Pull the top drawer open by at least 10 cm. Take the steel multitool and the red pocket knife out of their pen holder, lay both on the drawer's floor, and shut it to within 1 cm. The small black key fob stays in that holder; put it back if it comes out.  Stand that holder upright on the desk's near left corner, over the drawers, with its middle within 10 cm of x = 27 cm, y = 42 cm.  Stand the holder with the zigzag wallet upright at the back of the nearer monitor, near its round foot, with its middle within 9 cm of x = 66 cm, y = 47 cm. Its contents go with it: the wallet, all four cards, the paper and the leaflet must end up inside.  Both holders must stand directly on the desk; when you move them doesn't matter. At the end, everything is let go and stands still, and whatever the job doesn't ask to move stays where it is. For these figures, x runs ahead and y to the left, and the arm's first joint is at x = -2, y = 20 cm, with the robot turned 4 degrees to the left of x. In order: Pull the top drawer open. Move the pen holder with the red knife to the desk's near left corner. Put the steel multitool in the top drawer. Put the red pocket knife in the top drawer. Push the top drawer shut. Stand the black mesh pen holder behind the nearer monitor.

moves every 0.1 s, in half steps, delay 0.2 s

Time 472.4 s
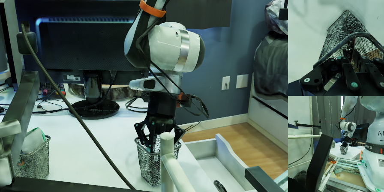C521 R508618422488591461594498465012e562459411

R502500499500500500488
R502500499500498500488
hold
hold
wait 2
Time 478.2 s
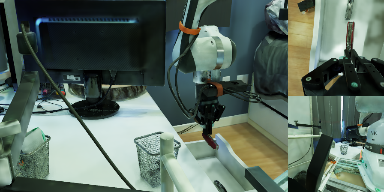C521 R555637487507598484405501468011e564472443

R483630499488510500490
R483606499491508501490
R484584500495508503490
R482568501498506504490e502558538
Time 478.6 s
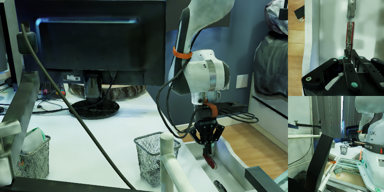C521 R556654486509597478404502472011e559486453

R482556501499506505490
R485540502499506505490
R489528502500506504490
R489518502
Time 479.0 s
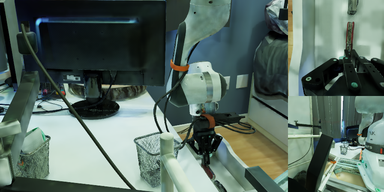C521 R555662486508597476404502473011e557494457

R488512500
R489510497
R489510497
R489510497
R491508496
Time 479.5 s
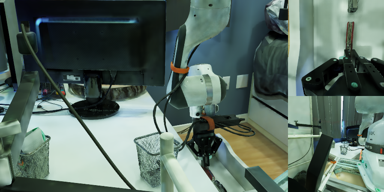C521 R555663487508597477403501474011e558495458

R493508497
R498508497
R501506497
R503506498
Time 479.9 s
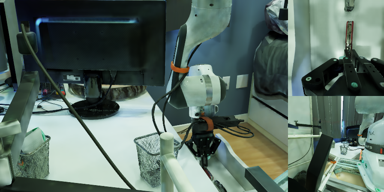C521 R553663487506597477403500475011e559495459

R503506498
R503506498
R503506498
R503506498
R503506498
R503506498
R503506498
R503506498499500498514
R503506498499500498513
R503506498499500498513
R504502500499498498505
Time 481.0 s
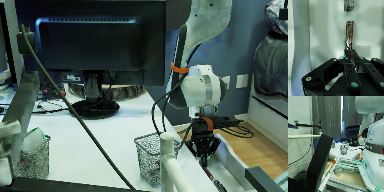C521 R553664487506597477403500475019e559496459

R502494503
R500488504
R500488504
R503488501
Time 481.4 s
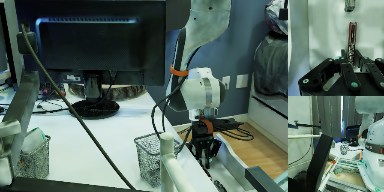C521 R553666486506597476403500475024e558497460

R503488501
R504488500
R503490498
R505464492495504499500
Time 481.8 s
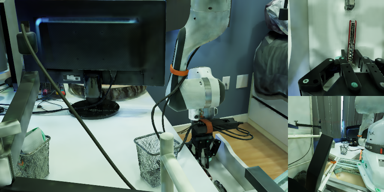C521 R553665487507597477403501475024e558497459

R507442489487508498500
R509400488480516498500
R512366488475520497500
R535358488476538498500
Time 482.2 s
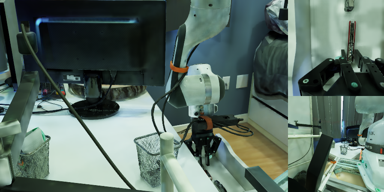C521 R554660487507596473403501477024e559492457

R558364488474554499500
R601406489478580502500
R632446491482600506500
R651480496488614507500
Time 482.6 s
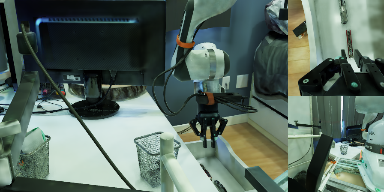C521 R561641488501592461400501499024e567481455

R658498499488616507500
R630524499490604506500
R600544503491590505500
R549582501495560503500
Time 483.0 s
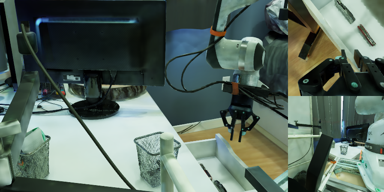C521 R585639488477589462415500553024e581477460

R512616500497536502500
R480624498498516501500
R470622501500506500500
R467596503503504501500
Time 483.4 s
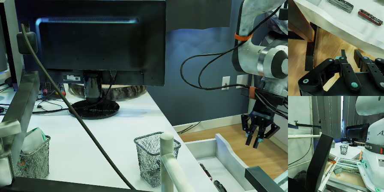C521 R592647486466588467432501573024e589483467

R469570507
R470546509504506502500
R469532507504506502500
R460526503504510502500
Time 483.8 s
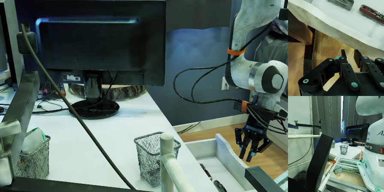C521 R587657485466587466433503574024e587491471

R452526498502514503500
R436530490500520504500
R416530480498524508500
R396530471496530509500
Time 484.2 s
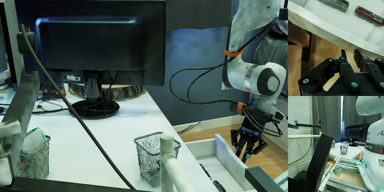C521 R583658485463587468436501577024e586492471

R383530465494532510500
R377530462494534510500
R376530460493536511500
R379530461493536511500
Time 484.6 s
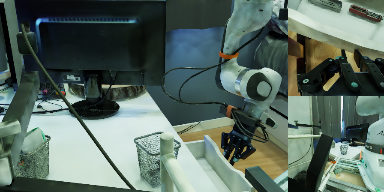C521 R568660481455585472447500585024e584493472

R381530461493536511500
R387530463494534510500
R391530465496532512500
R408530478496524509500
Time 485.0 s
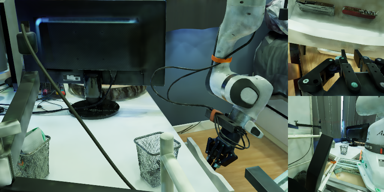C521 R552662476447582478463501593024e582495472

R426528489500516507500
R442526504500510504500
R451524515501508502500
R452522522501506502500
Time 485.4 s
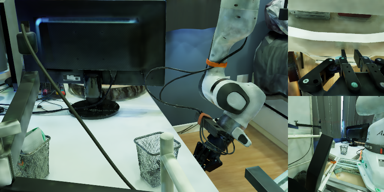C521 R541663473442579481471501596024e581498472

R451520523500508500500
R448518522500508500500
R444518519499508498500
R444518519497508499500
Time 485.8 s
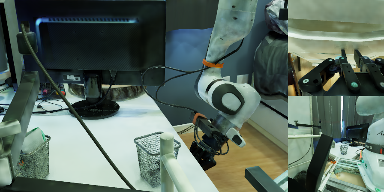C521 R537663476441579483471500596024e580499473

R443518518497508499500
R453518512497506499500
R464520505497506499500
R475520501
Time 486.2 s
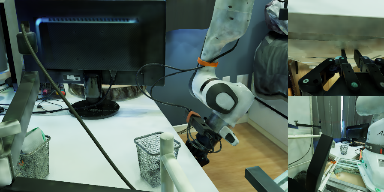C521 R532663479440579484473499596024e578500472

R481520500
R484518500
R483518499
R485516498
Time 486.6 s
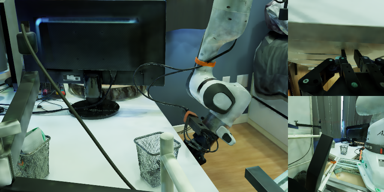C521 R530663480440579484473500596024e578501472

R487514498
R489508497
R489502497
R489498497
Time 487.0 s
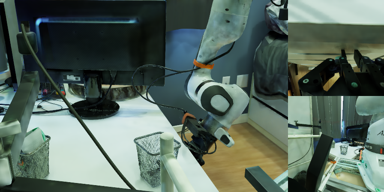C521 R530666480441579484475501597024e577502473

R489494497
R489494497
R489494497
R489494497
R489494497
R489494497
R489494497
R513484502
R536472509
R566444517501496502500
R596414524503492498500
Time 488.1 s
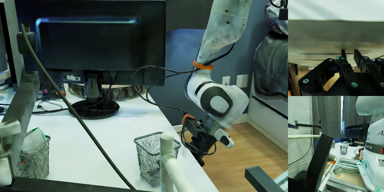C521 R530666480441579484475501597024e579502473

R598362520506482490500
R587318513507472484500
R566284500510464478500
R552268490512460474500
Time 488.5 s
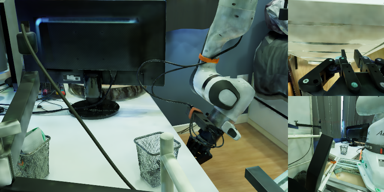C521 R539657485445581482469499595024e582492469

R532266476517452469500
R519272465518444468500
R487290452522434471500
R462308444524426474500
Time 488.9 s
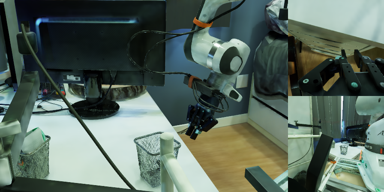C521 R540628489460589478446497584024e582470452

R430340434524420478500
R413370433525416480500
R400400434524414481500
R390420440523414484500
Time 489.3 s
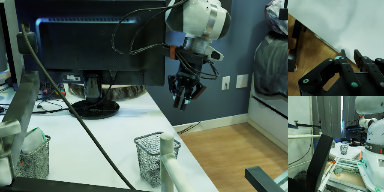C521 R524603483479596479417494555024e581456432

R378436445521414488500
R372446450517412490500
R371458451515414491500
R367472453513412495500
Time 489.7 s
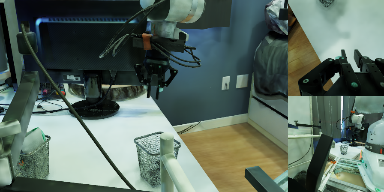C521 R501592472492599486401493512024e578454424

R365488453510412497500
R364500451508412498500
R361510450504412500500
R361514450503412501500
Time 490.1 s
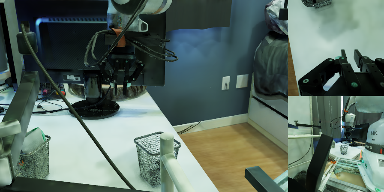C521 R477587461495599491405492470024e570458423

R356518451503412501500
R356518453504414502500
R359518456504416502500
R363518461504420502500
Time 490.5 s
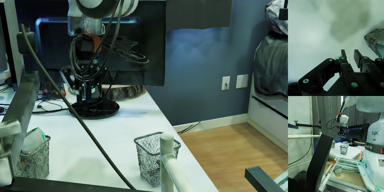C521 R453588448494599490426489433024e558466425

R391516477504432500500
R413514491503446498500
R452512510505464497500
R481506523504476495500
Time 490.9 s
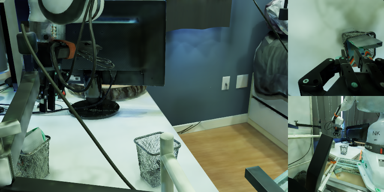C521 R434590437493599488453486413024e547476426

R502502531506486494500
R514498531505488492500
R517498529507490491500
R519498528507490491500
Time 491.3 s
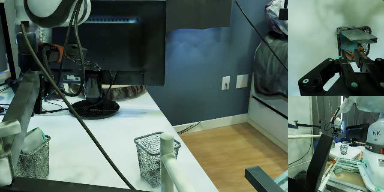C521 R429591437492599487458485410024e544482427

R517498525506494494500
R512500521505496497500
R509502511
R505500504
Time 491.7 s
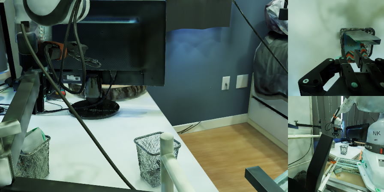C521 R430590440496599489461488409024e543482427

hold
hold
hold
hold
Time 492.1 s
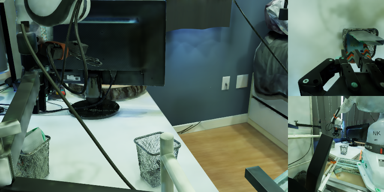C521 R431591440496599490462489408024e543482427

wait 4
R500520500
R496542498500498500500
R492564495
R489584493498496501500
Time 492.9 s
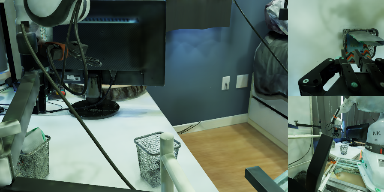C521 R431591440497599490462490408024e543483427

R484588493
R481584495
R480572498
R477564497
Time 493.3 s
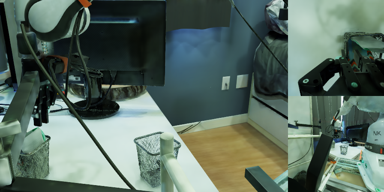C521 R432602439498599490463490408024e541486427

R477544500
R478528502
R479516503500498504476
R480510502500498504476
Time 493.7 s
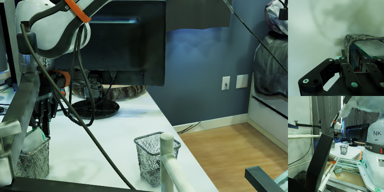C521 R432609438499599489463490408024e539490427

R480510502500498504479
R482512501500498504489
R485512502
R489510502
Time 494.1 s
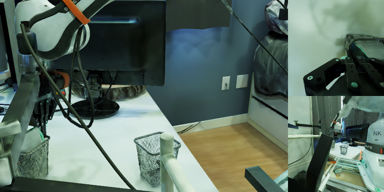C521 R431609438498599490464490407004e538491427

R493510500
R496510498
R498510497
R499510498
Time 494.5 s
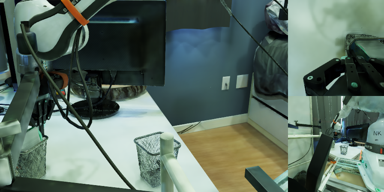C521 R430609439497599490464490407004e538491427

R501510497
R501488497
R501466497
R501448497
R501430497
R503434498
R510440497
R516452492
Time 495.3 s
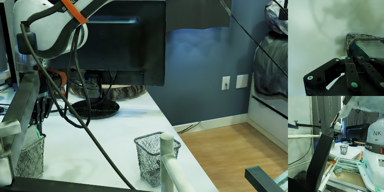C521 R427606439495599491464490407004e538491427

R518460491
R521462492497500495496
R521462492497500495496
R516464492
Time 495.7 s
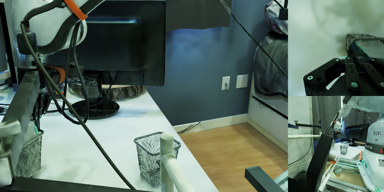C521 R427604440495599491464490407004e538490427

R515474494
R512486493
R511500496
R508508498
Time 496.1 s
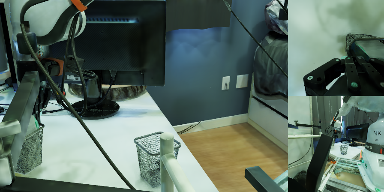C521 R428599439496599491464490407004e539488427

R503508501
R498504501
R494500501
R491500501
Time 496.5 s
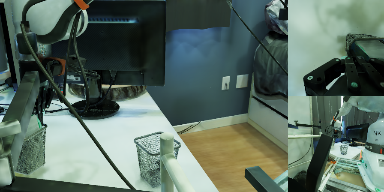C521 R430600439498599490464490407004e540487427

R491500501
R492500502
R494500501
R497502502
R497502502
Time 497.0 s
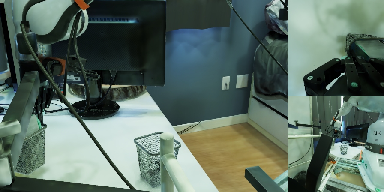C521 R430600439497599490464489407004e540487427

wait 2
R510502524
R520504549
R540504590
R558506621
R572504643
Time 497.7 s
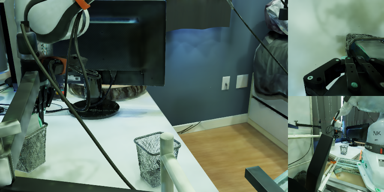C521 R431600444496599489464489407004e541487429

R579502651
R581498652
R580498646
R575498633
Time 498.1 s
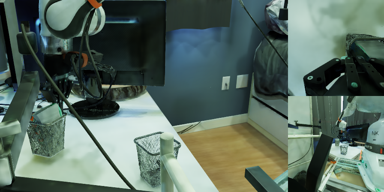C521 R441602467496599489464488407004e546486437

R569498619
R558498598
R549496582
R537502566
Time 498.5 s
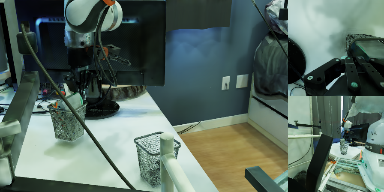C521 R451602488495599490464488407004e550486444

R529506557
R517520536
R508534521
R501546509
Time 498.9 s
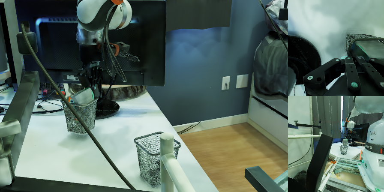C521 R457602497495599490464489407004e552487447

R496552505
R492540507
R489526509
R488514512
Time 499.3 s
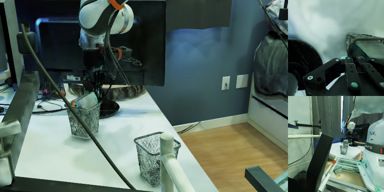C521 R458608497496599489464488407004e552489448

R490508511
R491508508
R496508505
R498508501
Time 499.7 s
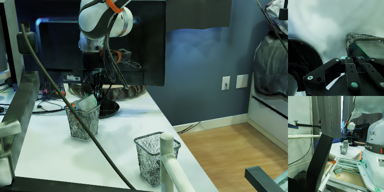C521 R457609498495599490464489407004e551490449

R502508499
R503508498
R505508497
R506508499
